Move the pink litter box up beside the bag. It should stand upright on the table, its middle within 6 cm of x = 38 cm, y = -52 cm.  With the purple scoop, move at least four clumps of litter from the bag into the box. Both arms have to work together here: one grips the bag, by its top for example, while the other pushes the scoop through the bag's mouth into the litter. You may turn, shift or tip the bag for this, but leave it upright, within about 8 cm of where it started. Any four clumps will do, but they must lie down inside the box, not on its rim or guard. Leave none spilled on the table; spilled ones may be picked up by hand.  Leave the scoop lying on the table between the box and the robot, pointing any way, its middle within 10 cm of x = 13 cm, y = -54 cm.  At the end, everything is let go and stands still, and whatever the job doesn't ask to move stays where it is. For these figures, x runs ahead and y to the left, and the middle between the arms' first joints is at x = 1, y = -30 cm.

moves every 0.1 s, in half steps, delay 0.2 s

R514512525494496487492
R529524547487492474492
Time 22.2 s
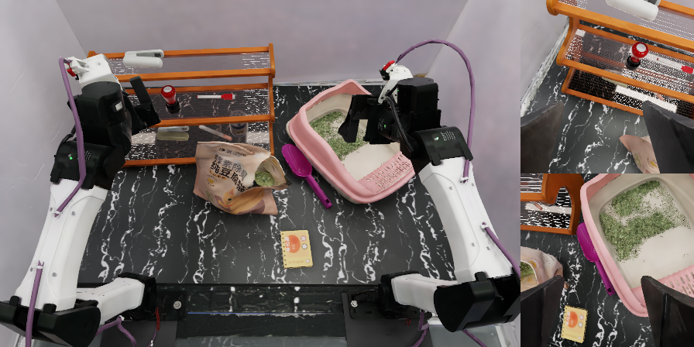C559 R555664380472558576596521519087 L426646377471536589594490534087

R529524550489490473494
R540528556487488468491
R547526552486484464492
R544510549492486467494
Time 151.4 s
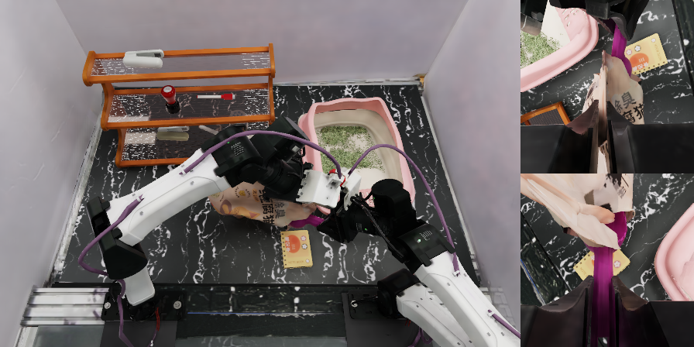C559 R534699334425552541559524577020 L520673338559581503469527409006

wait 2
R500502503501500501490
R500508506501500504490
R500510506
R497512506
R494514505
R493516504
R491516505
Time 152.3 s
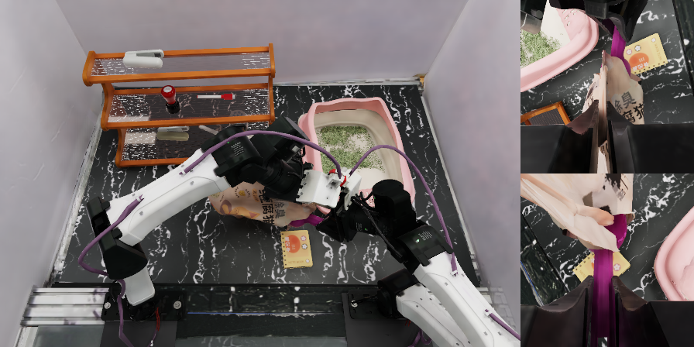C559 R533699335423549541558524578020 L520673338559581504469527409006

R491518505
R491522505
R494526505497506494490
R494528505496506493490
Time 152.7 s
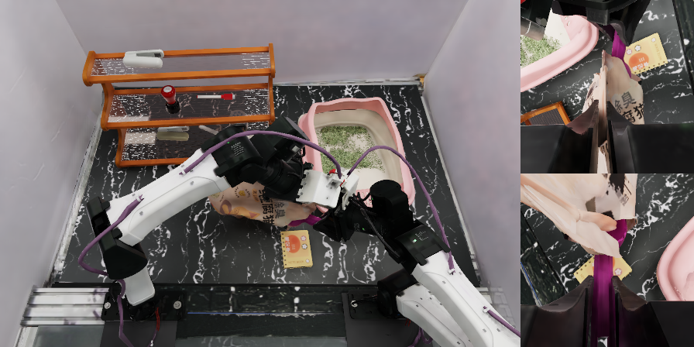C559 R532700335422547541556525579020 L519673338559581504469527409006

R498526504496506493490
R503526503493506493490 L507498499
R507524502493506493490 L510498499
R508524503493506493490 L510496499
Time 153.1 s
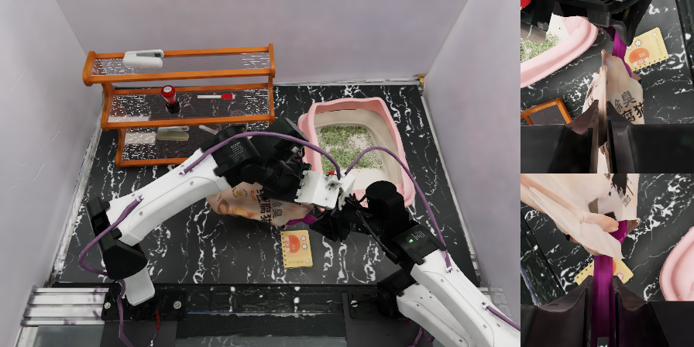C559 R530700336421546541556524580020 L518673338557582505469527409006

R508524503495506491490 L510498499
R507524502495506491490 L511498498
R507524502495506491490 L511496498
R500500500500500500490 L511496498
R500500500 L511496498497502494495
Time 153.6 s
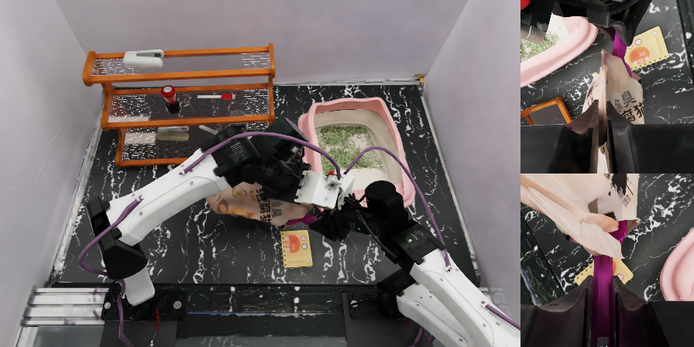C559 R529700336421546541556524579020 L518673339557582505469527409006

L513496496497502494495
L513496496497502494495
R500502500491504508490 L509498498
R500502500481508515490 L503498500499500499495
R500506497473512521490
R500508497471514524490 L504500499
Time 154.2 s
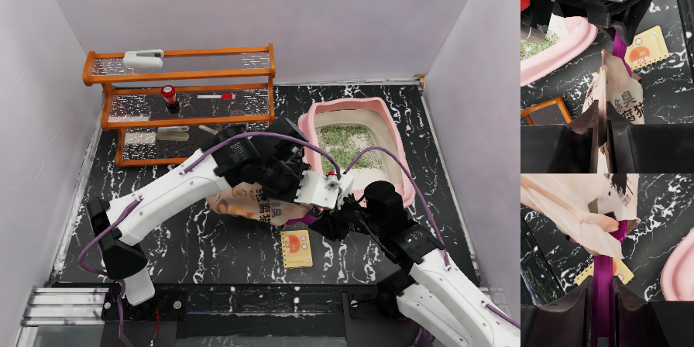C559 R529700336421546541556526579020 L518673339556582505469527409006

R503510497472514526490 L504498499
R503510497472514526490 L504498499
R503508500478518523490 L506498497
R501506499482520522490 L506498497
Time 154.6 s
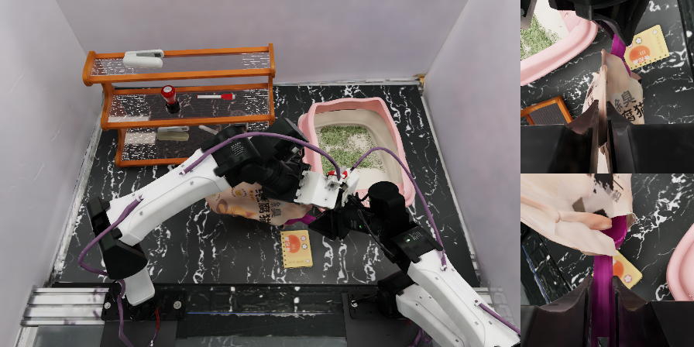C559 R530702337419542541558541570020 L518673339556583505468527409006

R499504499489524521490 L506498497
R496502501493528520490 L506498497
R494500503498530518490 L504498499
R493498507498532518490 L504498499
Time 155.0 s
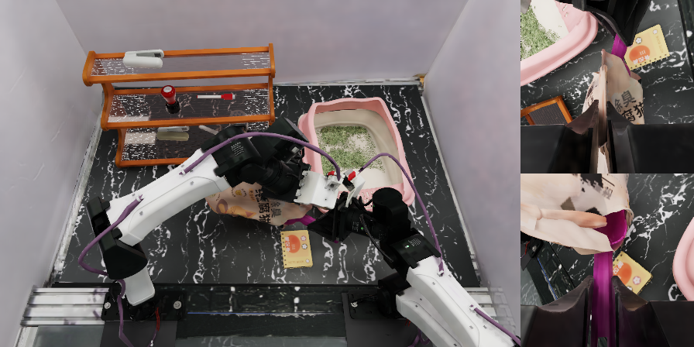C559 R529703336418536545557553562020 L518674339556583505468527409006

R492494510502534520490 L504498499
R492492512500534521490 L506498497
R494492511502528517490 L506498497
R497492511499524514490 L506498497
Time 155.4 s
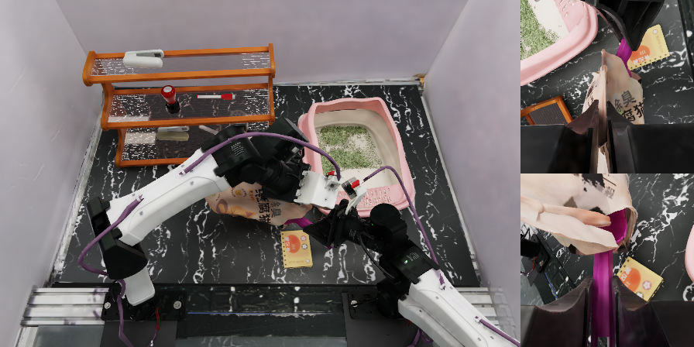C559 R527704335420529553558558556020 L518674339556583505468527409006

R498494510501520510490 L504498499
R497496508501516510490 L504496499
R500496508501514507490 L504496499
R502492511503512506490 L506494497
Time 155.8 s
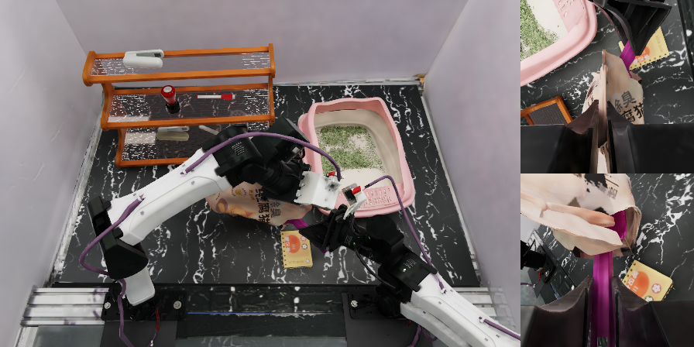C559 R525704334422525558558562552020 L518674339555583505468527409006

R505492512503510503490 L506492497
R505492512504510502490 L504492499
R507494510504508502490 L504494499
R507494510503508500490 L504492499
